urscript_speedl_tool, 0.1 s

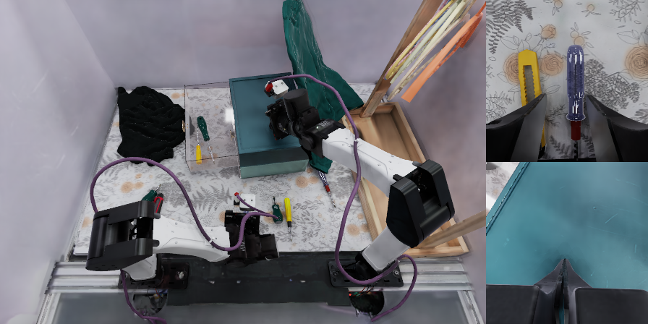R 69 670 542, -44 52 73, 85 -2 53, 0. L -28 825 267, 2 64 77, 100 4 -6, 43. Camera 853, -3 85 52, 100 3 0

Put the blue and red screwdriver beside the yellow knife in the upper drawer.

speedl(in_tool([0.000, 0.000, 0.000, 0.00, 0.00, 0.00]), a=5) # right
rq_move(255) # right
speedl(in_tool([-0.019, 0.001, 0.026, 0.02, 0.02, -0.02]), a=5) # left
rq_move(124) # left
